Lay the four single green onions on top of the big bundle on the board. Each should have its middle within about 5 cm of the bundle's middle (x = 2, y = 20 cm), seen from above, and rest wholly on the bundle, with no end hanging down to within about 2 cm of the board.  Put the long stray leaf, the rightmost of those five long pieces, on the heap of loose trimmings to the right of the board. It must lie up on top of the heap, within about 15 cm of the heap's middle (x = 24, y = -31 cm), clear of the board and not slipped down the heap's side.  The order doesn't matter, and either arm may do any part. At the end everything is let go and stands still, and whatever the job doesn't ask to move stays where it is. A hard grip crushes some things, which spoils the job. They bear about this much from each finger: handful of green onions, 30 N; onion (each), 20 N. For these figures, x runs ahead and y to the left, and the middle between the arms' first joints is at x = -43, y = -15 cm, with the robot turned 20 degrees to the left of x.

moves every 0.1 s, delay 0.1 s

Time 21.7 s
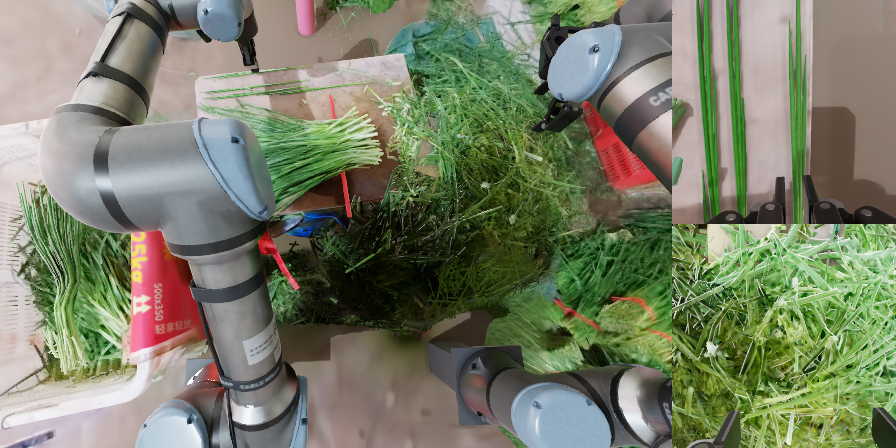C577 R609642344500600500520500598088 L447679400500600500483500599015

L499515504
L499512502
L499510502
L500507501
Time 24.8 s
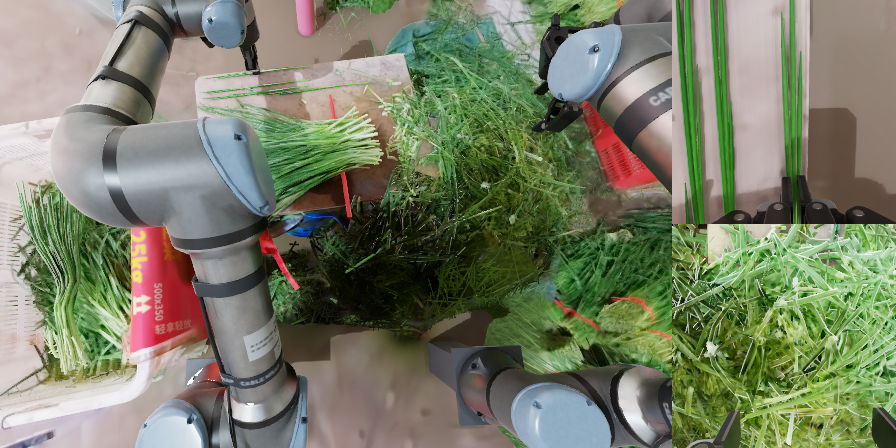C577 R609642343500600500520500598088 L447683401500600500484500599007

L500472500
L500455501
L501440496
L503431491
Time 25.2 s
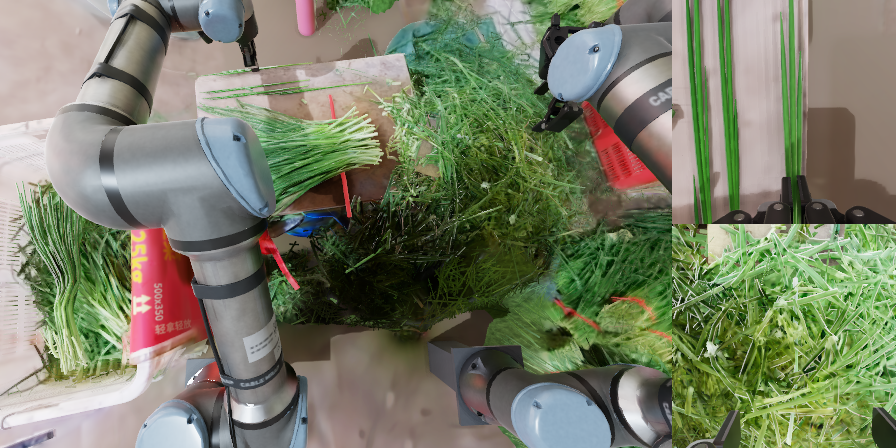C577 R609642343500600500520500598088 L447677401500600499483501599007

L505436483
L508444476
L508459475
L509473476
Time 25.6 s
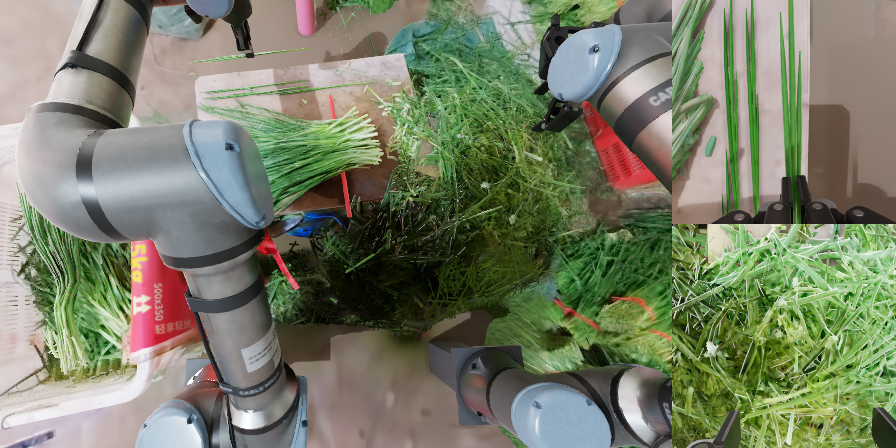C577 R609642343500600500520500598088 L448662397500600500483500599007

L507483483
L505490489
L504494494
L503497497
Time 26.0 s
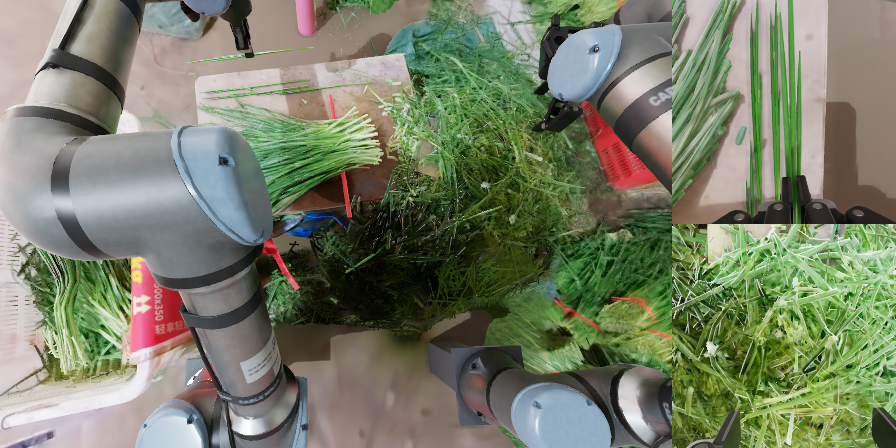C577 R609642343500600500520500598088 L449659393500600500483500599007

L502498499
L502498499
L502498500
hold
hold
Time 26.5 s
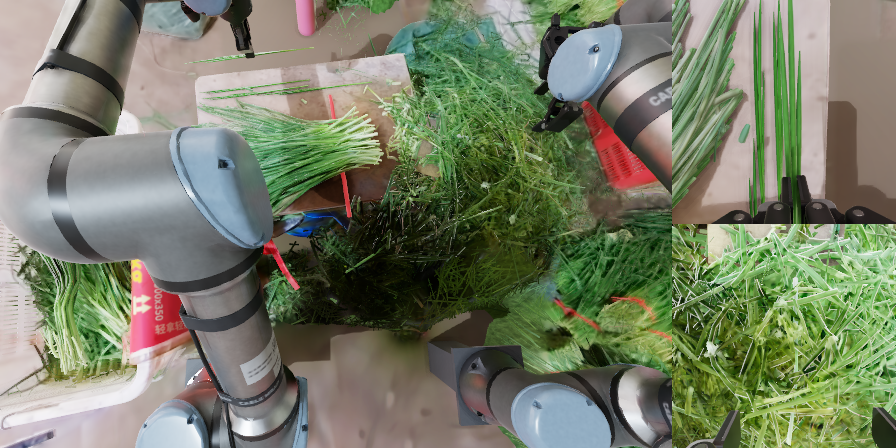C577 R609642343500600500520500598088 L450658393500600500483500599007

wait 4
L501500493
L503500487
L509501466
L515501449500500499500
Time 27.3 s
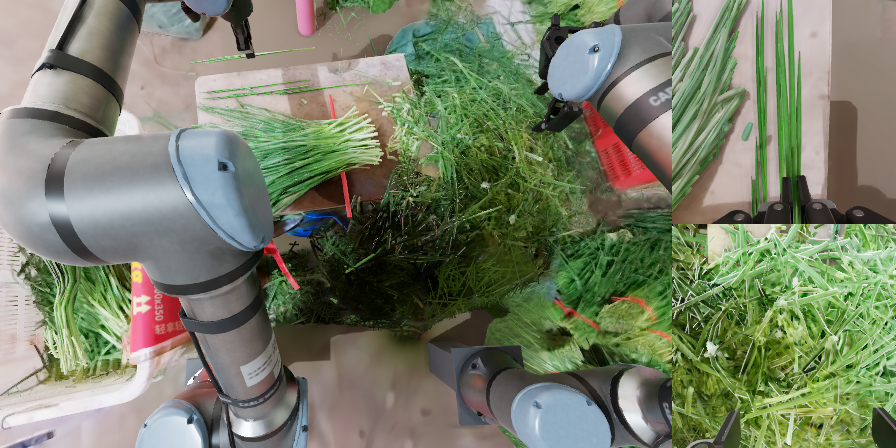C577 R609642344500600500520500598088 L450658391500600500483500599007

L522501427500501498500
L527501411
L531501399500501497500
L533502393501501497500
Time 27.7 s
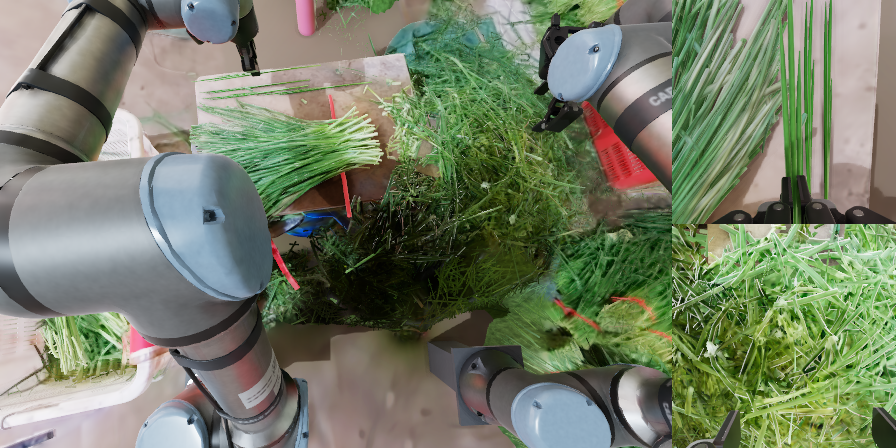C577 R609642344500600500520500598088 L456657374501600500484500599007

L533502389501501497500
L533502388501501497500
L531506396500502497500
L529509404500502497500
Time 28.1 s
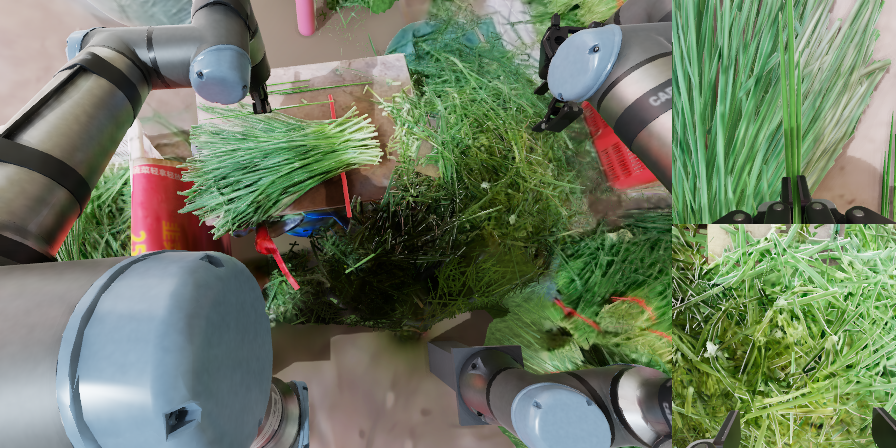C577 R609642344500600500520500598088 L464657348504600501485500599007

L522519426
L516527447
L510528467
L505526481
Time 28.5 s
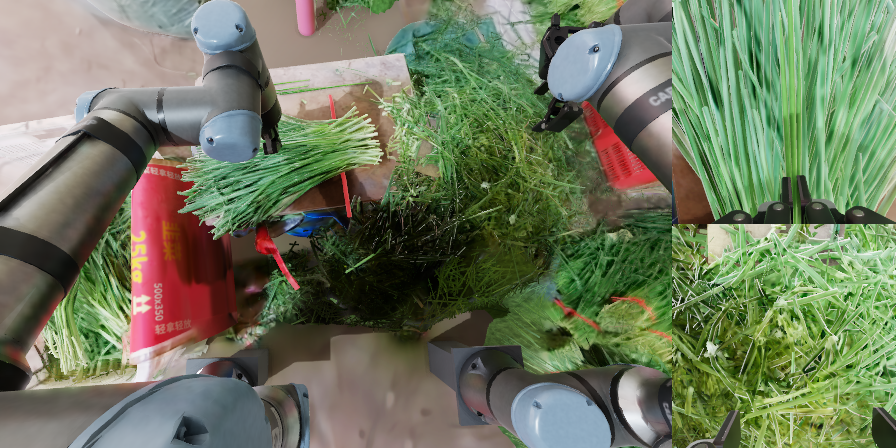C577 R609642344500600500520500598088 L469662331506600501486500599007

L503518490
L501512495
L501508497
L500505498
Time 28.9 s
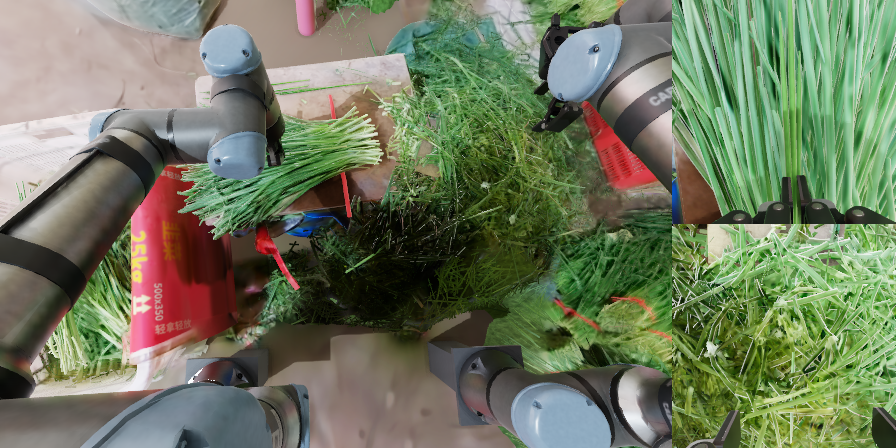C577 R609642344500600500520500598088 L470665329506600501486500599007

L500504498
L500503498
L500502499
hold
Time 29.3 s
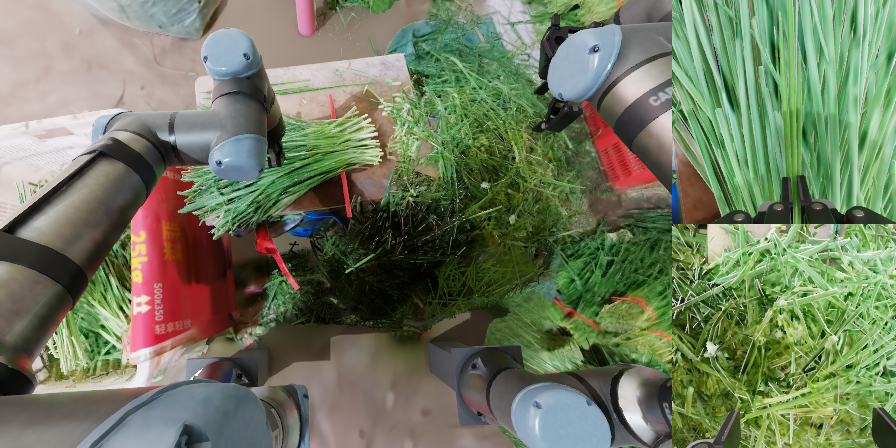C577 R609642344500600500520500598088 L470666329506600501486500599007

hold
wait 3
L500499500500500500509
L500499500500500500509
L500493501500500500509
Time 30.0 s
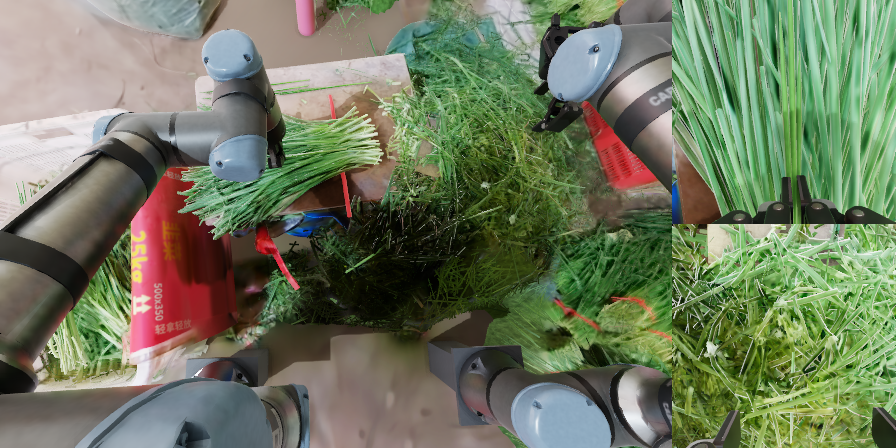C577 R609642344500600500520500598088 L470666328506600500486500599007

L500488501500500500509
L496477513500499500505
L492468524
L483473547501499501500
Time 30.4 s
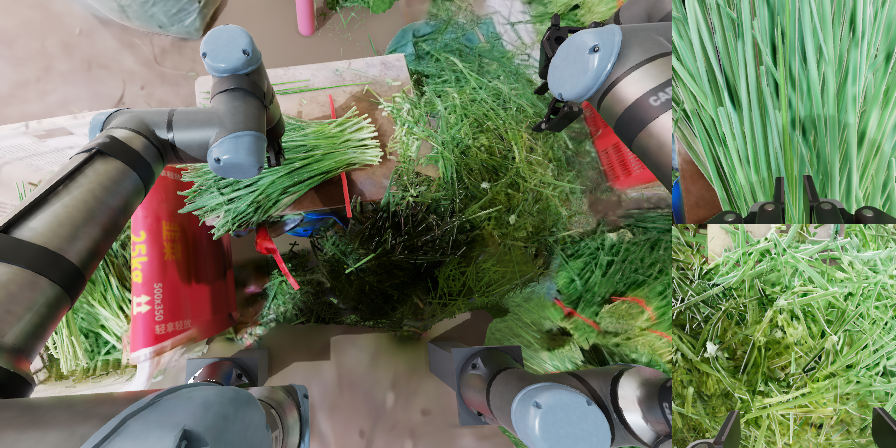C577 R609642344500600500520500598088 L470663330506600500486501599016

L476481566500498502500
L470492582500498503500
L466499591500498503500
L465503596500498503500
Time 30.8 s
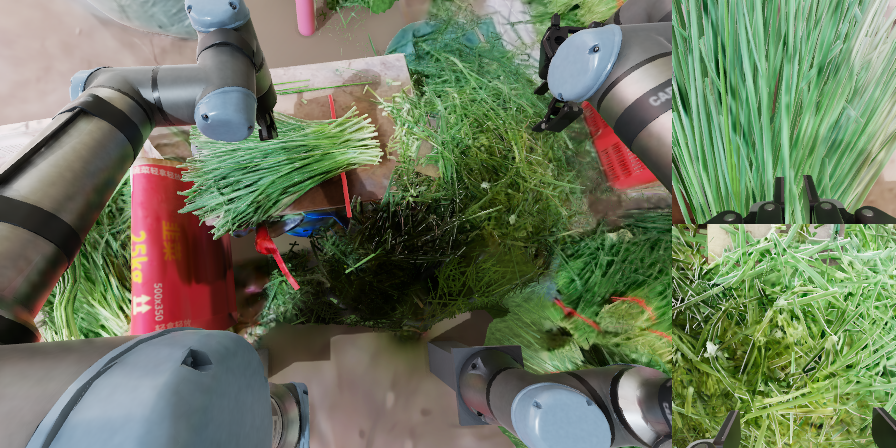C577 R609642344500600500520500598088 L464659346504600500485500599016

L464505598500498503500
L463508599500498503500
L463510599499498503500
L467524588499498503500
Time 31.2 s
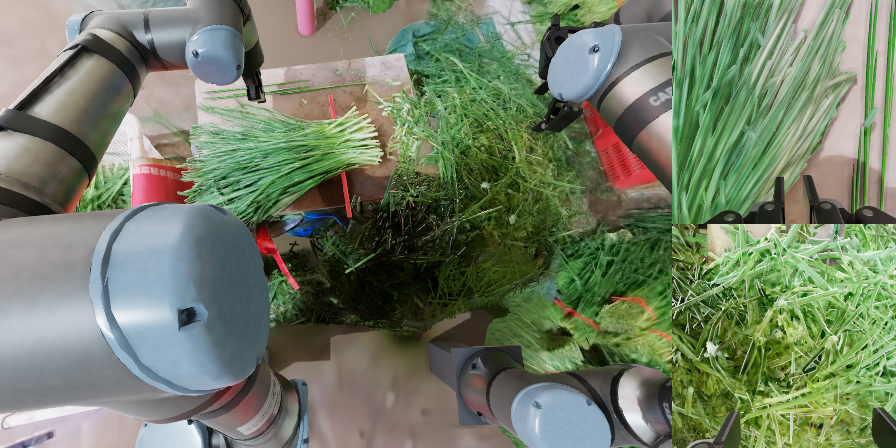C577 R609642344500600500520500598088 L456660370502600500483500599016

L471536577499498502500
L479545555
L485550537
L491543522
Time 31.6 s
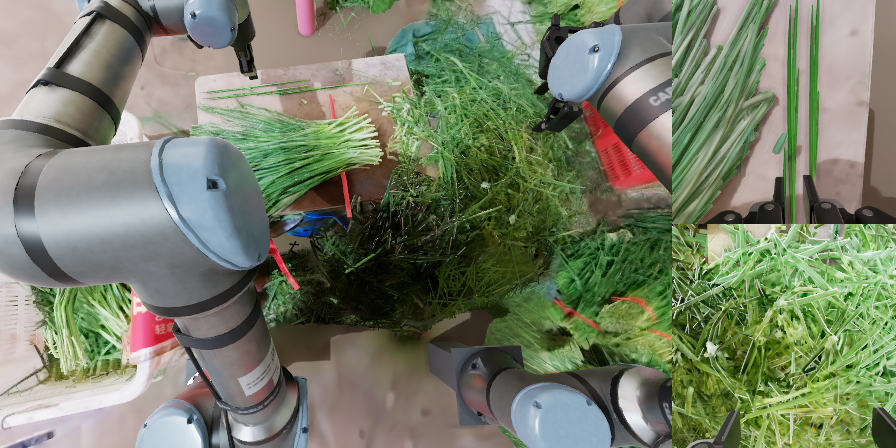C577 R609642344500600500520500598088 L449668387501600499482501598016

L494535512
L496524506
L497515503
L498508502
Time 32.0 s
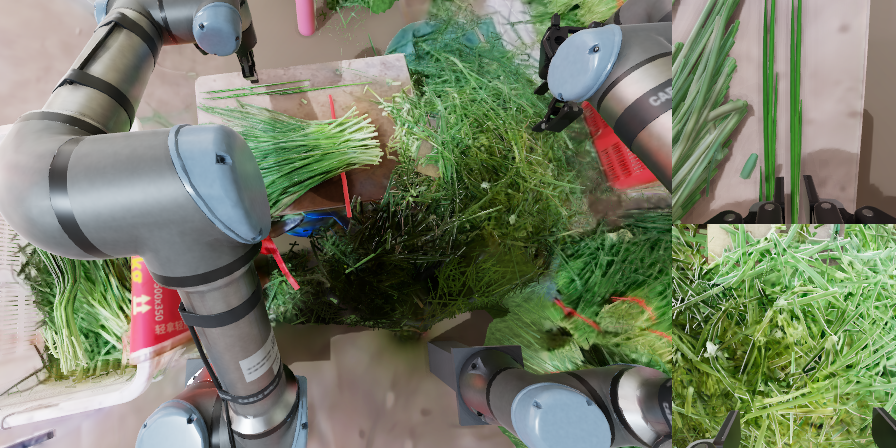C577 R609642344500600500520500598088 L448676389500600500482500598016

L498505500
L499504500
L499503500
hold
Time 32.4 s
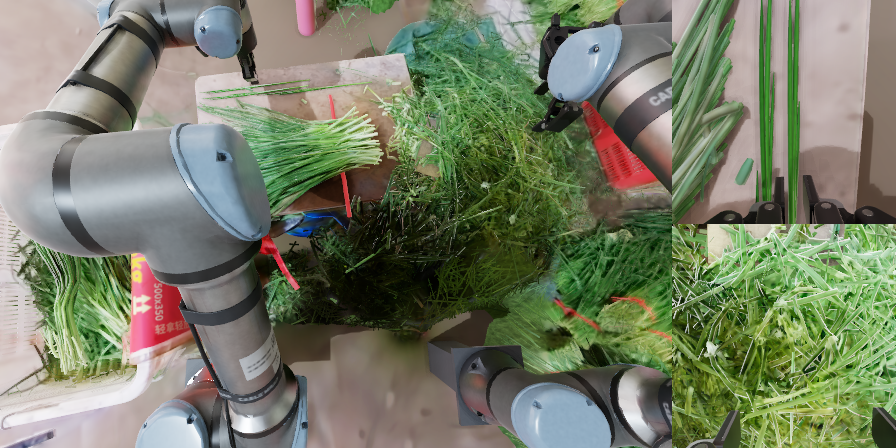C577 R609642344500600500520500598088 L448677390500600500482500598016

hold
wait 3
L500504501
L500509502
L500514502
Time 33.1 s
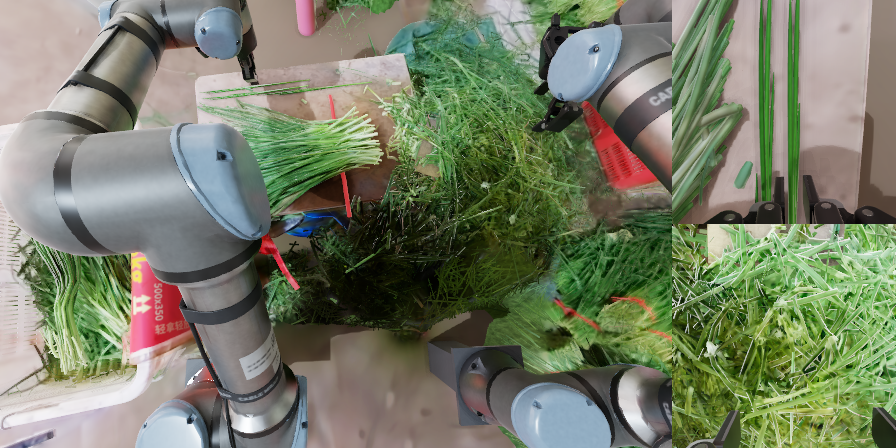C577 R609642344500600500520500598088 L448678390500600499482501598016

L500517502
L500516501
L500514501
L500509500
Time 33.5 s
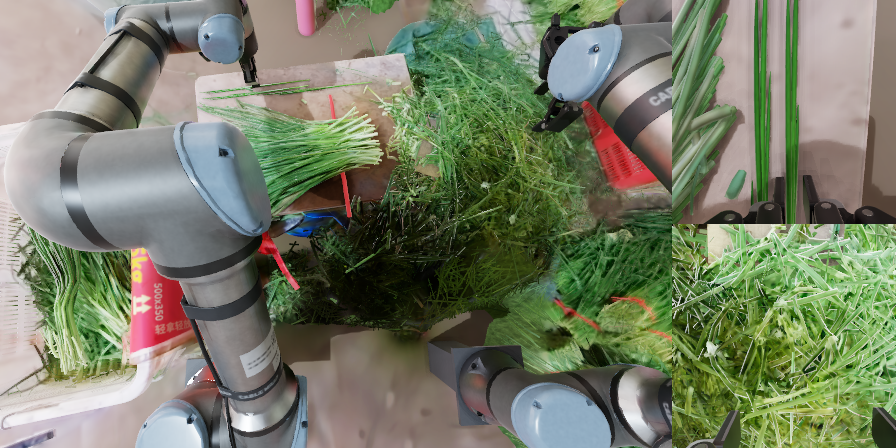C577 R609642344500600500520500598088 L448681390500600500482501598016

L500506500
L500503500
hold
hold
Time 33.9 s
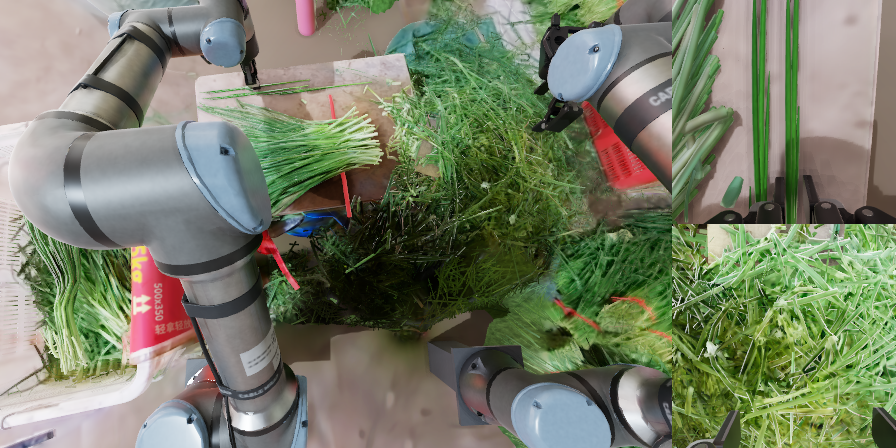C577 R609642344500600500520500598088 L448683390500600500482501598016

hold
L500500500500500500491
L500500500500500500491
L500500500500500500491
hold
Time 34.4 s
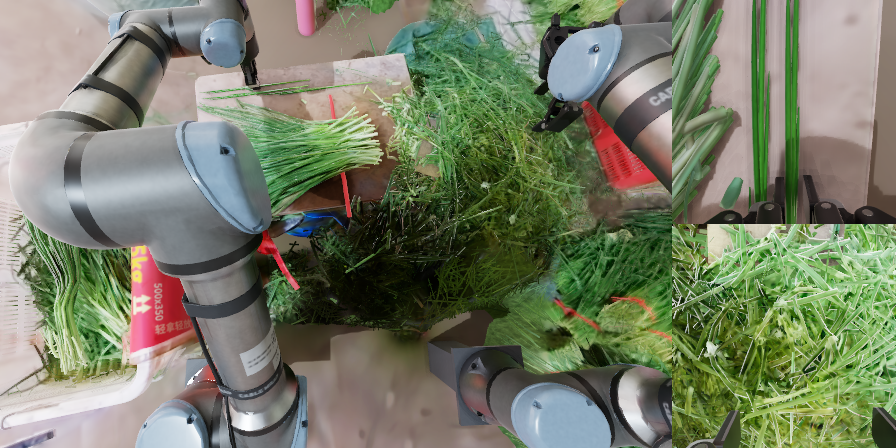C577 R609642344500600500520500598088 L448683390500600500482501598011

L500494500500500500495
L500489500
L500472500
L500455500
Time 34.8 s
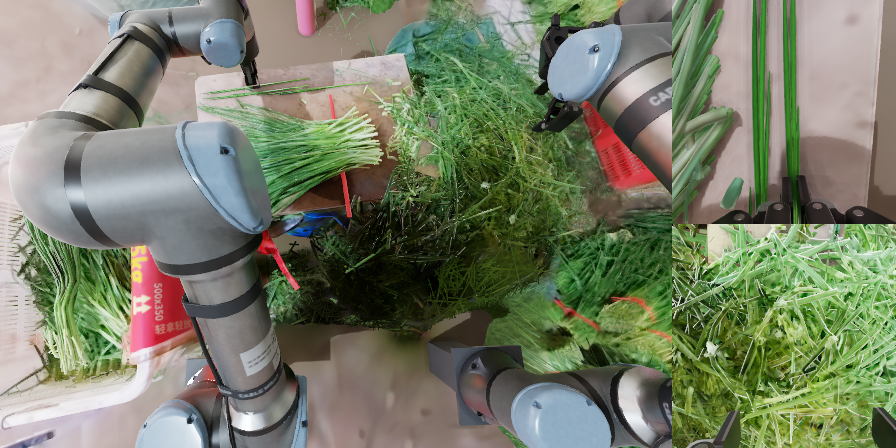C577 R609642344500600500520500598088 L448682390500600499482501598007

L502439497
L503429492
L506435483
L509443477
